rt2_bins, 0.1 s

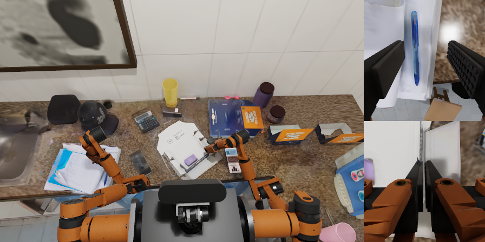R 467 -134 54, 34 24 -91, 57 -82 0, 2. L 367 432 97, 5 -1 -100, -8 -100 0, 49. Camera -83 21 1257, 53 -1 -85, -3 -100 -1

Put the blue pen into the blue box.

0 128 128 128 128 128 128 255 127 131 128 128 128 129 83
